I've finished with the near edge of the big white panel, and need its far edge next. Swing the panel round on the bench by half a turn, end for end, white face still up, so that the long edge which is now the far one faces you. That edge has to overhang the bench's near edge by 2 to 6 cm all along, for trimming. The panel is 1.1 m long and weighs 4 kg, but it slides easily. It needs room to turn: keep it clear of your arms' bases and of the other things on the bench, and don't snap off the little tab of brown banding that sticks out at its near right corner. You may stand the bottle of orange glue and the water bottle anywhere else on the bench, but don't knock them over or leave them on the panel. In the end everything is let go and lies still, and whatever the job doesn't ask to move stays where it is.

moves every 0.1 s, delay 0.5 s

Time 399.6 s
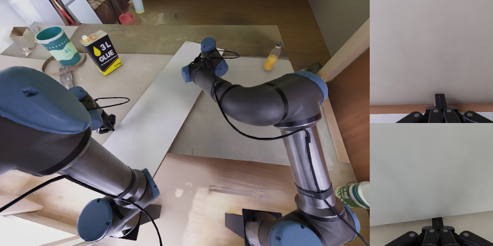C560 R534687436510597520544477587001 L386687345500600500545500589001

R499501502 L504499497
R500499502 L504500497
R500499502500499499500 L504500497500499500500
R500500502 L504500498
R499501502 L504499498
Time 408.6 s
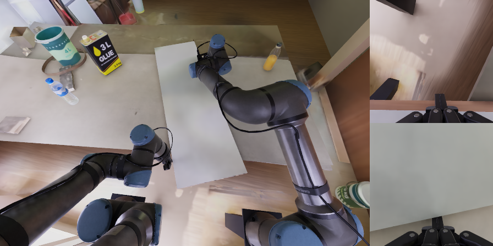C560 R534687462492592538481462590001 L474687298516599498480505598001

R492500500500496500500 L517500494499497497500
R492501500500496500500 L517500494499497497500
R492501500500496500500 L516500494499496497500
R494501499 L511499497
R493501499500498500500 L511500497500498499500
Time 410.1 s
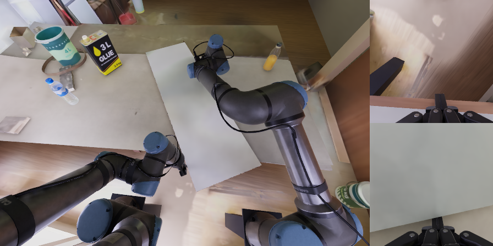C560 R527687462486592537468461586001 L493687291525597497466512593001

R487501498500495500500 L517498498499496499500
R486501497500496500500 L518499498499496499500
R487501498500496500500 L518499498499496499500
R487501497499495500500 L518499497500496500500
R488501498499495501500 L517498498500496500500
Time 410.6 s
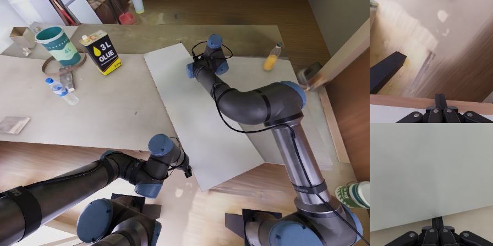C560 R524686462485592537463460584001 L499687289526596497462513591001

R487501497499495501500 L517498498500496500500
R491501498 L511498500
R489501497500497500500 L512499500499497499500
R489501497500496500500 L513499500499497499500
R485501496500495500500 L518499499499496499500
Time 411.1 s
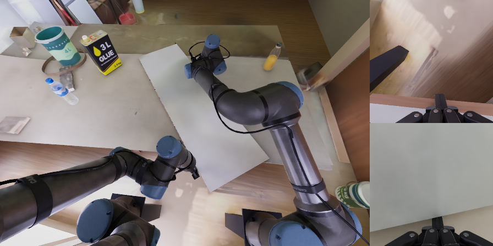C560 R520686462482592535458460582001 L506687287526596497456515589001

R485501496500495500500 L518498499500496500500
R485501496500495500500 L518498500500495500500
R485502496500495500500 L518498500499495500500
R485502496500495500500 L518499500499495499500
R485502496499495500500 L517499499499496499500
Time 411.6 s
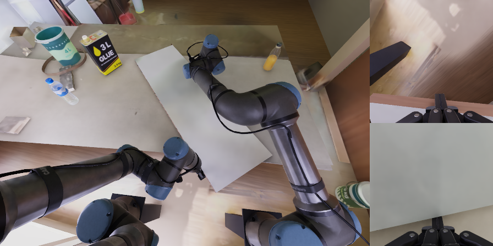C560 R516686461480592534453460579001 L512687286527596496451517586001

R489501497499496500500 L512499500
R501478503 L499476496
R512456509 L488454491
R512460508 L488458492
R507479505 L495482498
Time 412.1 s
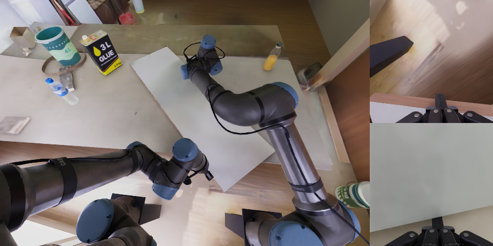C560 R510687460478592533448460575001 L519687285527596497445518581001

R501497500
R500497501
hold
hold
hold
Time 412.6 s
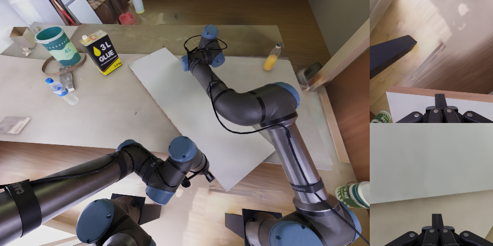C560 R512676462477592532446461575001 L517675282527596497445519581001

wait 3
L498500507501500501500
L491499528502500502500
L478499558504499505500
L461498585504499507500
L442498603505499509500
L421498611504499510500
L401498610502499511500
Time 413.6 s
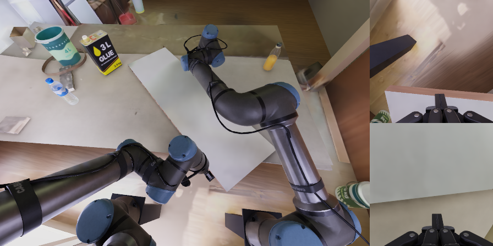C560 R512676462477592532446461575001 L516675286527596498445517581001

L386498599500500511500
L378498584498501510500
L380499565497501508500
L390499547496500507500
L412499529497500505500
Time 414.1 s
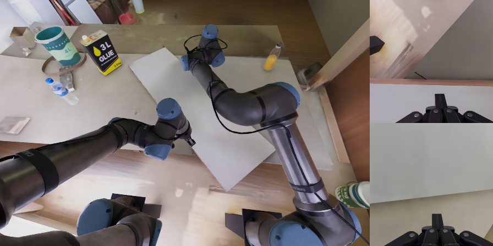C560 R512676462477592532446461575001 L488674331514599505442504581001

L444500515498500503500
L475500505
L494500501
hold
hold
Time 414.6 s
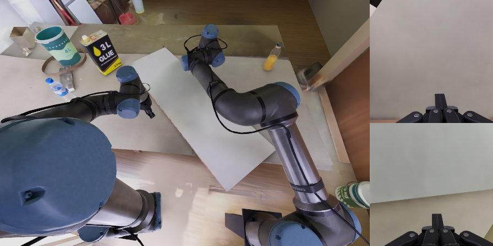C560 R512676462477592532446461575001 L437673360501600501442500582001

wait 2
R498499498
R494497494
R486495487499500501500
R478492479
R472489471497500502500
R467486463497499502500
R464485456496499502500
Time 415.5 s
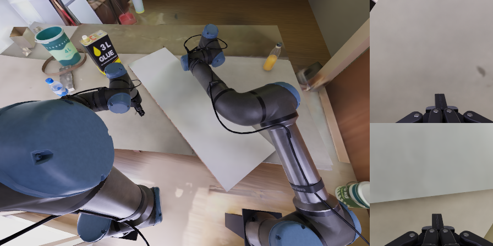C560 R512675461477592532446461575001 L431673362500600500442500582001

R462484447496499502500
R461483439495499502500
R462484429495499502500
R465484422495499501500
R469485414495499501500
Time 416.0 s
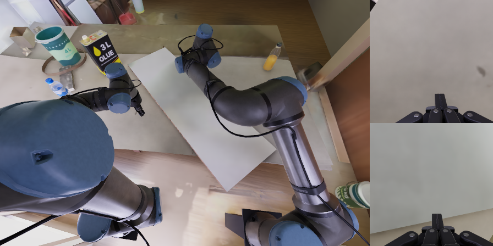C560 R500670448475592528447462576001 L431673362500600500442500582001

R475488408494499501500
R481490402494499502500
R488494398493499501500
R495497395493499501500
R503501394493499500500
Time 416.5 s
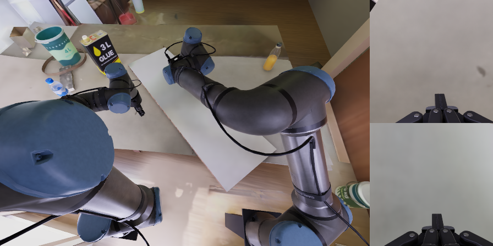C560 R483662415472594521447467578001 L431673362500600500442500582001

R511504395494499500500
R518509396494499499500
R525512399494499499500
R530516404494499499500
R535519409494499499500
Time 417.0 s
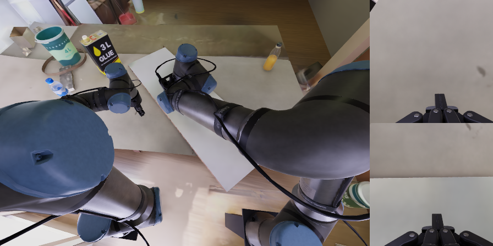C560 R479659369471595510446475580001 L431673362500600500442500582001

R537521416495499499500
R539522423495499499500
R539522431496500499500
R538522440496500499500
R535521449497500498500
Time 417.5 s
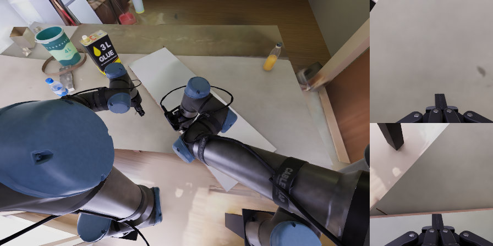C560 R490665324472596501445483581001 L431673362500600500442500582001

R531520458497499498500
R526516467
R520513476498500499500
R512508485
R505504493
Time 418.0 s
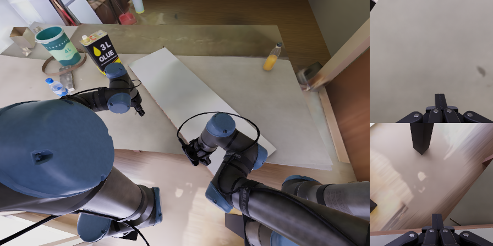C560 R509675291474596495444490582001 L431673362500600500442500582001

R501502498
hold
hold
hold
hold
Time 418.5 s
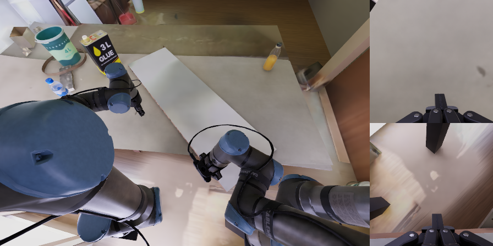C560 R515679283475597493444492582001 L431673362500600500442500582001

L500500503
L501498511500500501500
L502496524501501502500
L504495538501501503500
L507494550502501504500
L511493560502500505500
L516494568503500506500
L522495575504500506500
L530497579505501507500
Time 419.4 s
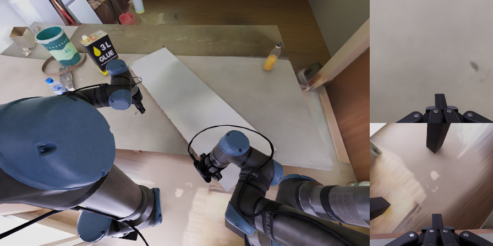C560 R515679283475597492444492582001 L432671369498600501443498582001

L537499581506501507500
L545502581506501507500
L551505578507500506500
L558508574507500505500
L563511568507500505500
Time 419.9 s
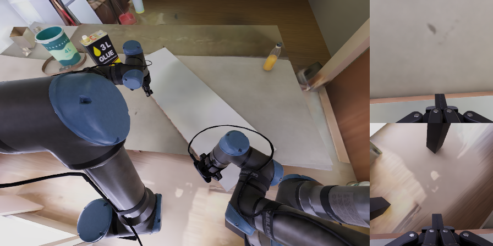C560 R515679283475597492444492582001 L440668401489599507444487582001

L567513561508500505500
L569515552508500504500
L569516543508500503500
L567517535507500503500
L563518527507500503500
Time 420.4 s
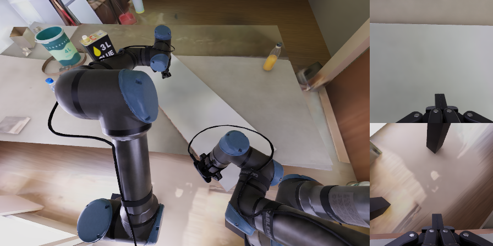C560 R515679283475597492444492582001 L464669436480596519446473580001

L557517520507500502500
L549515514506500501500
L540514509504500501500
L530511506503500501500
L518509502
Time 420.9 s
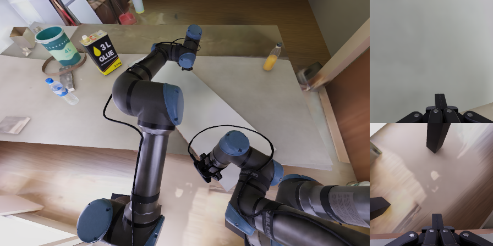C560 R515679283475597492444492582001 L495674456474591531448460575001

L507506500
L501504500
L500504500
L500504500
L500504500
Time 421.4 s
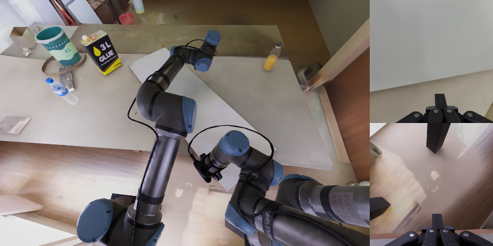C560 R515679283475597492444492582001 L513678460473589538449454572001

L499504499
L500503500
L500502500
hold
hold
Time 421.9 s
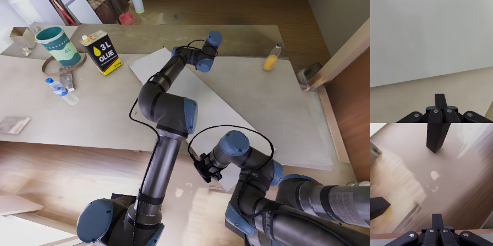C560 R515679283475597492444492582001 L513679460473589538449454572001

hold
R502505500 L499507498
R503511500 L498513498
R504516501 L498516498
R504516501 L498513499
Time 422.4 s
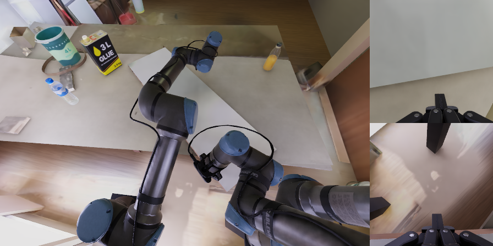C560 R515679283475597492444492582001 L513679460473589538449454572001

R504516502 L497516498
R503513501 L497513498
R507507502499498500500 L497507499
R513502502499497499500 L496502499500498500500
R517500502499497498500 L494499499
R516499502499498498500 L494497499500497499500
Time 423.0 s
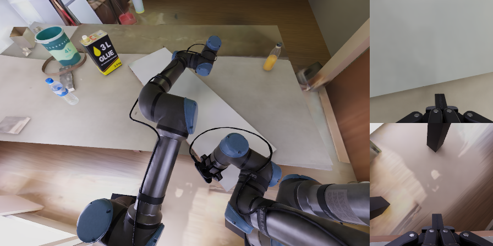C560 R517685283475597492444492582001 L512686459473589538449454572001

R517500503499498498500 L494497499500497499500
R517500503499497499500 L495495500500497499500
R517500504499497499500 L493496499500497500500
R515500503 L493496499
R515500502500498498500 L493496499500497500500
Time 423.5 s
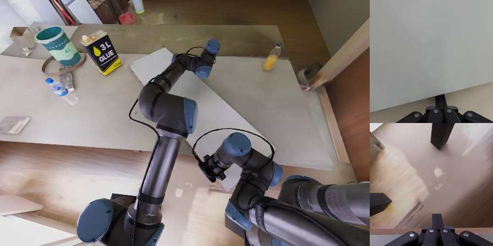C560 R523687284477597490440495580001 L510688458472589536447454571001

R515500502500497497500 L493496500500497500500
R518501502500496497500 L493496500500496500500
R518500502499497497500 L493496500500497500500
R518500502499497498500 L493496499500496499500
R518500501499497497500 L493496499500496499500
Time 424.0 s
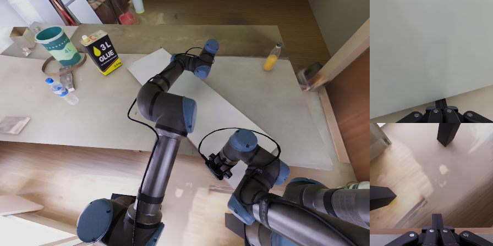C560 R529687285479597488438496578000 L509688457472589535444455570001

R518500502500497498500 L493496499499496499500
R515500502500497498500 L494497499
R515500502500497498500 L493496499499497499500
R516500501500496498500 L492497498499496499500
R518500502500496498500 L490497497499496498500
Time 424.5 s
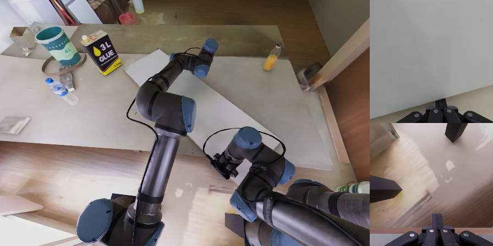C560 R536687285483597485433500574000 L506688457470590533440455566001

R518500502500496498500 L490497497499496498500
R518500502500496497500 L490496496499496498500
R518499502500496498500 L491496497498496498500
R518499503500496498500 L490496496498496498500
R514499502500497498500 L492497498499497499500
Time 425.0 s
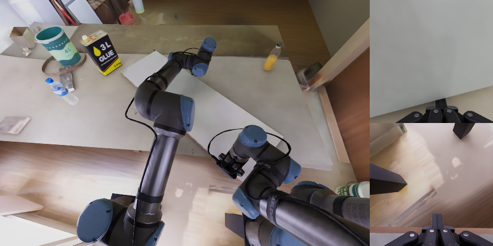C560 R543687285487598484429502570000 L504688456470591530436458564001

R514500502500497498500 L491496496499496498500
R515500502500496498500 L489497495498496497500
R518500502500495499500 L487497492497495496500
R518499502500495499500 L487497493497495496500
R518499502500496499500 L488497492497495496500
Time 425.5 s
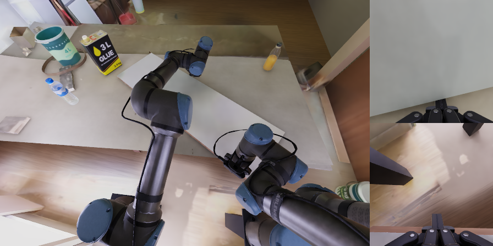C560 R551687286491598482425505566000 L500688454471592526431461561001

R518499502500496498500 L488497493497495496500
R513500502501497498500 L491497494498497497500
R512499502501497499500 L490497494497497496500
R513500501501496500500 L489497492497496495500
R516499501500495500500 L486497490496495495500
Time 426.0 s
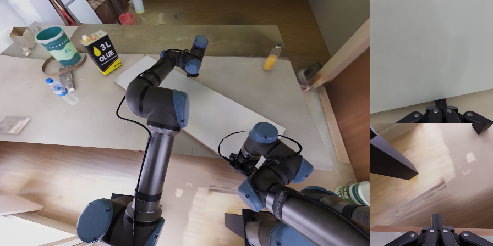C560 R558687286494598481421507560000 L496688451474595520425468558001

R517500501500495499500 L486497489496495495500
R516500501500496499500 L486497489496496494500
R511500502 L490497493498497496500
R510499502501497500500 L491497493498497496500
R510499501501497500500 L491497492498497496500
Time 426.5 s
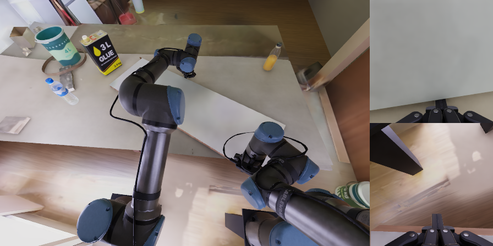C560 R564687286496598481417507555000 L491689447480597514420476554001

R513499501500496500500 L488497488497496494500
R513500501500496500500 L487497488497496495500
R513500501500496500500 L488497489497495495500
R511500501501497500500 L489497490497496495500
R511499501501497500500 L489497490498496496500
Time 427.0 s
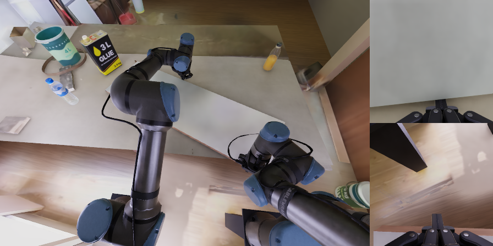C560 R569687286497598481414507551000 L487689443486599508416484551001

R511499501500496500500 L489497489499497497500
R511499501500496501500 L489497488499496497500
R510500501500496501500 L489497488499496497500
R510500501501497501500 L489497488499496497500
R511500501501497500500 L488497487499497497500
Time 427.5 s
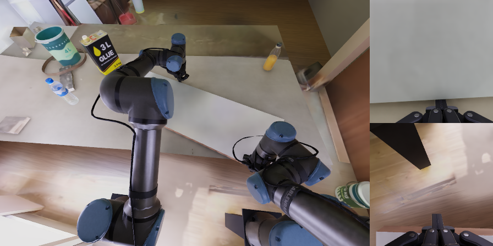C560 R574687286498598481411507546001 L482689438494600503412493546001

R511499501501497500500 L488497487499496497500
R508499501 L491497491499497498500
R507499500500497500500 L492497491499497499500
R508500500500497500500 L492497490500498500500
R510500500500496501500 L489498486500497500500
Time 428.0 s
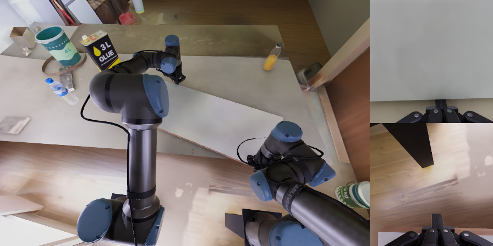C560 R579687286497598481409506541001 L477689432498600501409498541001

R509499501501497501500 L489497487500496500500
R509499501501497501500 L489498487500496500500
R508499501501497500500 L490497487500496500500
R509500501500497500500 L490498486500497500500
R508499501500497500500 L491497488
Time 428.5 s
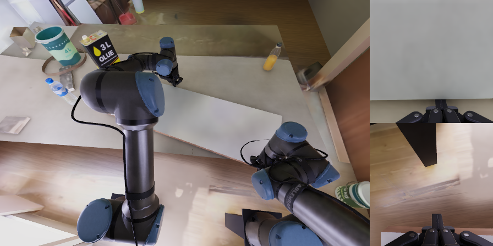C560 R582687285498598481407505536001 L473689427500600500407500537001

R508499501 L492497488500497500500
R507499500501497500500 L492497488501497500500
R508499500501497500500 L491498486500496500500
R508499500501496501500 L491498486
R508499500 L491498486500497500500
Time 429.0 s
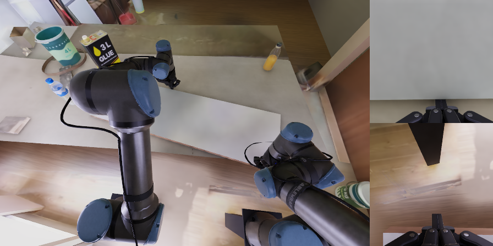C560 R586687285498598480405504531001 L468689421500600499405500532001

R508500501501497501500 L491497485500497500500
R508500501501497500500 L491497485500496500500
R507499501501497500500 L492498488
R506499500500498500500 L493498488500497500500
R507499499500498500500 L493498487
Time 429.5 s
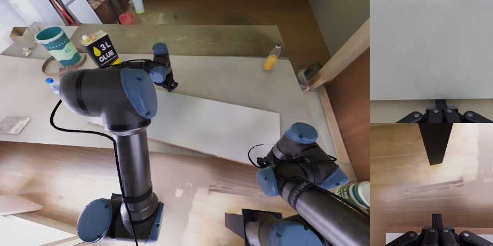C560 R589687284498598481404503527001 L465689415500600499404500528001

R507500499500497500500 L492498484500497500500
R508499499501497500500 L492498485501497500500
R507499499501497501500 L492498485501496500500
R508499499500497501500 L493498485500497500500
R507500500 L493498485500497500500
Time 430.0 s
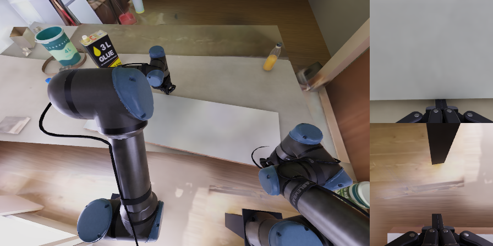C560 R592687284498598481403502523001 L462689409500600499403500523001

R506500500500498500500 L494498488
R506499500501498500500 L494498487500497500500
R506499500501497500500 L494498487
R507499499501497501500 L494498484500497500500
R507500499 L494498484500497500500
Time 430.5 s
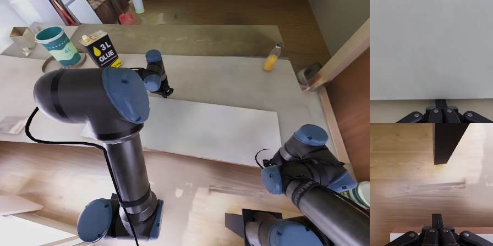C560 R595687283498598481402501518001 L459689403500600500402500519001

R508500499500498501500 L494498484500497500500
R507500499500497500500 L494498484500497500500
R507499499500497500500 L494498484
R506499499 L495498487500498500500
R503477490 L498476502
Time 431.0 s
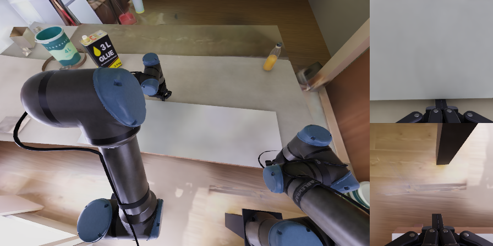C560 R598687282498598482401500515001 L456689396500600500401500515001

R500455482 L500453516
R499459486 L501457517
R499483495 L501480507
L500498500
L500498501
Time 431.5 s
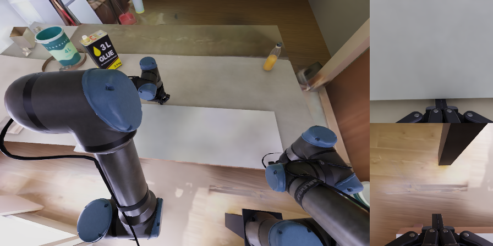C560 R601683279498598481401500512001 L454685392500600499401500511001

L500497501
L500497501
L500498501
hold
hold
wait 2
